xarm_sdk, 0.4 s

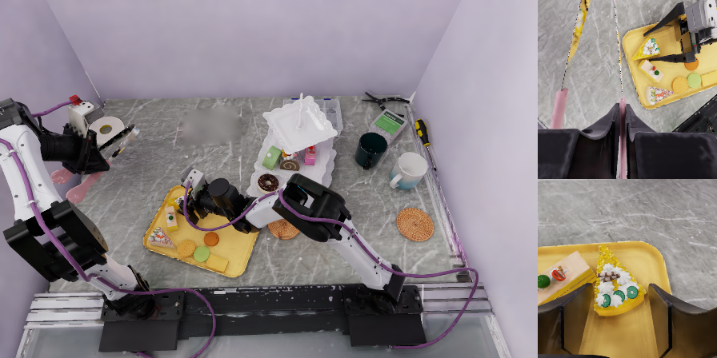R 297 229 29, 39 88 -26, 91 -41 0, 63. L 279 376 257, 46 -52 -72, -60 -78 17, 5. Camera -192 7 941, 52 -3 -85, -3 -100 2
right.set_servo_cartesian([296.6, 229.2, 28.7, 180.0, -74.8, 65.9])
right.set_gripper_position(595)
left.set_servo_cartesian([278.7, 376.0, 257.1, 166.3, -42.3, -28.2])
left.set_gripper_position(49)

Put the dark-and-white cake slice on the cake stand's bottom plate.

right.set_servo_cartesian([297.3, 231.6, 32.7, 178.5, -75.5, 67.8])
right.set_gripper_position(597)
left.set_servo_cartesian([278.7, 376.0, 257.1, 166.4, -42.4, -28.3])
left.set_gripper_position(0)
